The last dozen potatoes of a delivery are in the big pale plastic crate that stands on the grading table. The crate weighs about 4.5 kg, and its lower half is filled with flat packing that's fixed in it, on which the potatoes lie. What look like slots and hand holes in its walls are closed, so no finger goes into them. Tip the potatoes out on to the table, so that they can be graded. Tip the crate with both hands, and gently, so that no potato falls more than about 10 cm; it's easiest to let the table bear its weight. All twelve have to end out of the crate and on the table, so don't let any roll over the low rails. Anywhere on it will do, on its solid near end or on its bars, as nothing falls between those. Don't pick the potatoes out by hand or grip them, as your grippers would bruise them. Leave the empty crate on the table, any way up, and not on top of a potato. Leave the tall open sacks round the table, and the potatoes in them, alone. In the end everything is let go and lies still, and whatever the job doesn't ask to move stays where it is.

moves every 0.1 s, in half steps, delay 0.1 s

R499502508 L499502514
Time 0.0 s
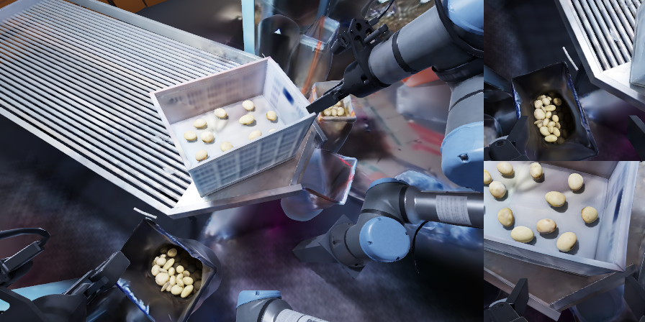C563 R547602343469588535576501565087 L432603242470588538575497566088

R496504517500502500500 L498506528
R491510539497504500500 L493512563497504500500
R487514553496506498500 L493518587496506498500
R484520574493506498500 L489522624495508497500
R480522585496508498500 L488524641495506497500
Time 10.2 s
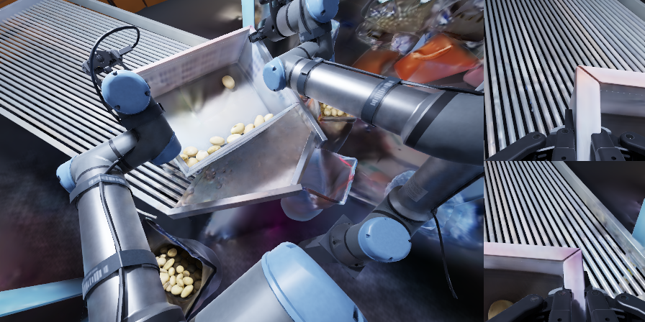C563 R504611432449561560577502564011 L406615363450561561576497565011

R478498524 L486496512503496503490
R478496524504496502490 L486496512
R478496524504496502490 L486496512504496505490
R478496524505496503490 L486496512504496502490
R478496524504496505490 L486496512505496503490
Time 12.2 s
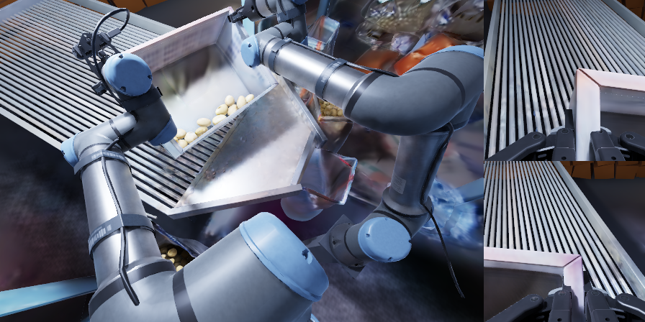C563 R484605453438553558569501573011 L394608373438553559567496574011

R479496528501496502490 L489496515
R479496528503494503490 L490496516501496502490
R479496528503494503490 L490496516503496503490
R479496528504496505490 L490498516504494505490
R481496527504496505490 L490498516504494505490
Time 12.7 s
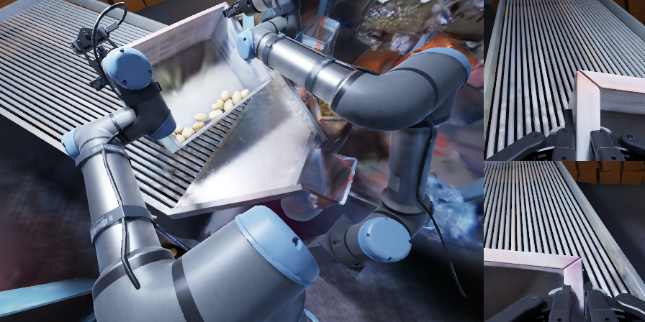C563 R479604460435550556566501576010 L392606376436550558565495576011

R481496527504496505490 L490496516504496505490
R481496527504496505490 L492496515504496505490
R481496527504496505490 L492496515504496505490
R482496528505496503490 L493498516505496503490
R482496528505496503490 L493500516504496502490
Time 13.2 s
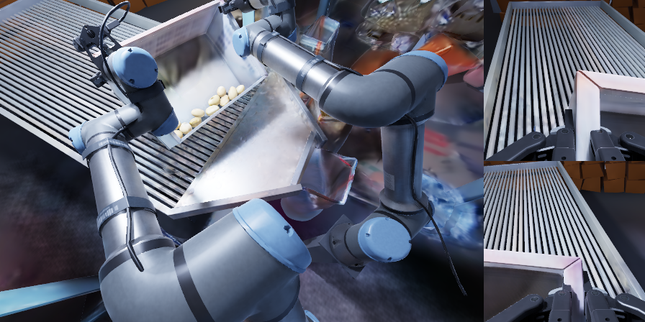C563 R474603466431547556563501577011 L390605379432546557562495578011

R482496528504496505490 L493498516504496505490
R485498526504496505490 L494496515504496505490
R485498523504496505490 L494498515504496505490
R488498520503496503490 L495500512
R490498519503496503490 L496500511503498503490
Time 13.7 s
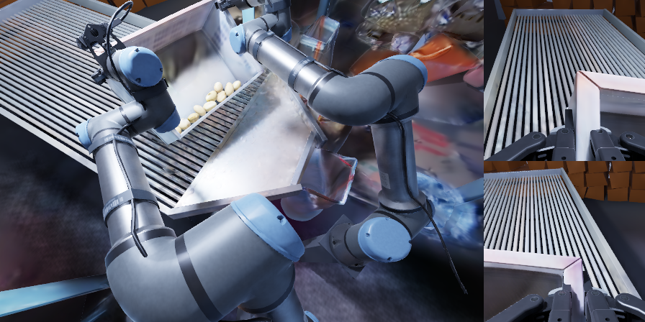C563 R470602471428543555561500579011 L389605383429542556560495580011

R493500514 L498500507
R495500510 L500502506503498503490
R500500506501500502490 L500500503
hold
hold
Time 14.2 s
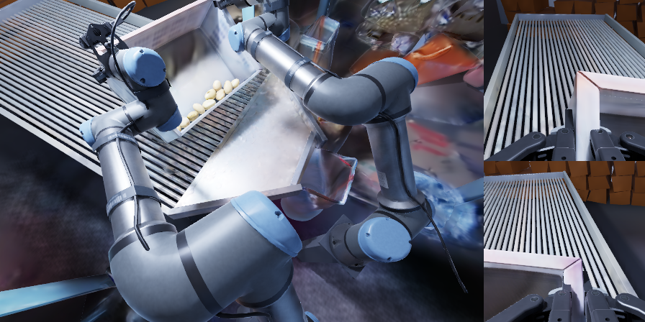C563 R469602474427541555560500580011 L389604384428540556559495580011

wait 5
R500502500 L500502500
R500504500 L499504498
R503504497500502503490 L502504496
R506506495 L505504493
R512504490500502503490 L511504488500500503490
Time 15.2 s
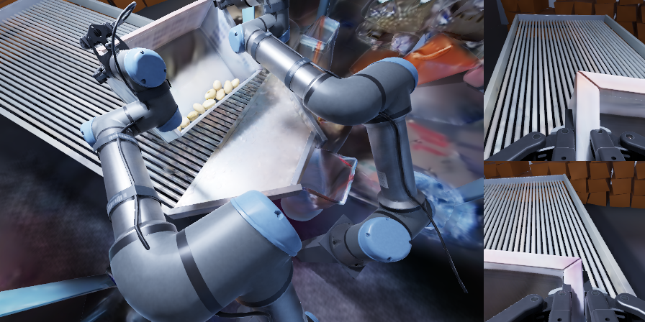C563 R469601473427540555560500580011 L389604384428540556559494580011

R517504486503500503490 L517502483502500506490
R526502478504500505490 L526498478504502507490
R532502473506500508490 L532498473506502508490
R543504467508500509490 L540498466508500509490
R547504463509500511490 L546498461510500512490
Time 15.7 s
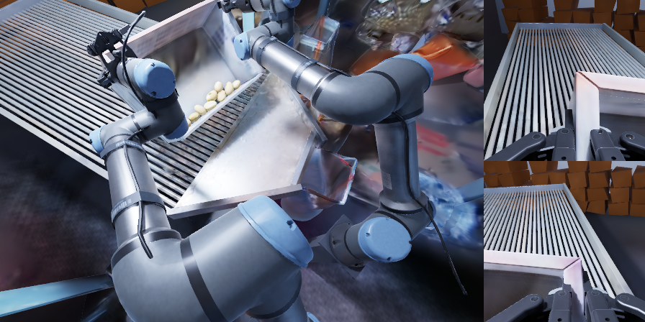C563 R474601469425534557560500580011 L393604379426534558560494580011

R553506458509500511490 L550500457510500512490
R554506455509500511490 L554502455510500512490
R557508452508500509490 L555504454508500509490
R555510454506502508490 L555506454506500508490
R555512454505502506490 L555508454505502506490
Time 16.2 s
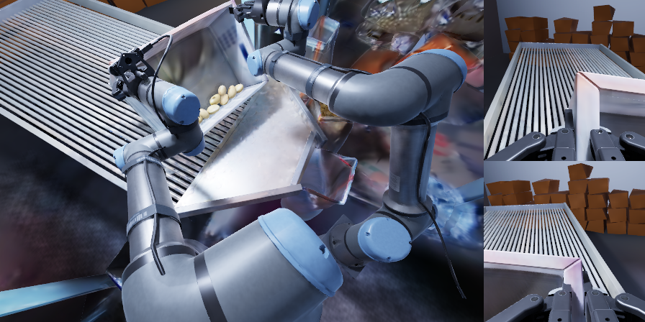C563 R486601459422522559560499580011 L405603370423522560560493580011

R555512454504500505490 L555508454505502506490
R555512454503500503490 L555508454
R555514454 L554508455503502503490
R555514454503500500490 L554510455
R555516454 L554512455
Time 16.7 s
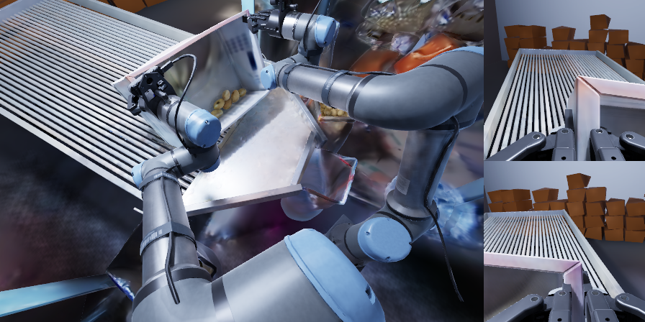C563 R498603449422517560561498579010 L417605359423517562561492579011

R554520455503500500490 L554518455
R552524456 L552522453501502502490
R552528456 L551524455
R552530456500502500490 L552526456
R552534456 L550530457500502500490
